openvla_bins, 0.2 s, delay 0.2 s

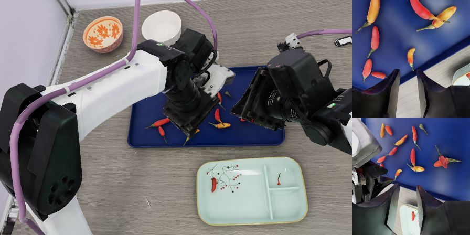R 138 -13 677, -34 -18 92, 87 31 39, 27. L 26 23 743, 30 36 88, 67 57 -46, 28. Camera 704, -20 -45 -87

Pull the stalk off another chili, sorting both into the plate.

128 128 128 128 128 128 81 129 129 132 128 128 128 86
